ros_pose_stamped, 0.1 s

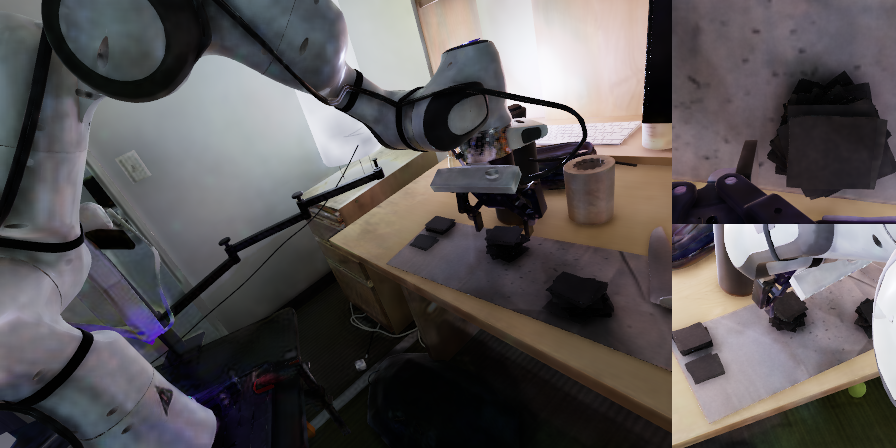R 669 143 50, 0 0 -100, -56 83 0, 88. Camera 387 -373 457, -1 91 -42, 91 -17 -38
pose: {position: {x: 0.6687, y: 0.1430, z: 0.0504}, orientation: {x: 0.292, y: -0.956, z: 0.001, w: 0.003}}
gripper: {position: 0.0879}

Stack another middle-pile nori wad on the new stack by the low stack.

pose: {position: {x: 0.6696, y: 0.1431, z: 0.0503}, orientation: {x: 0.292, y: -0.956, z: -0.002, w: 0.001}}
gripper: {position: 0.0480}
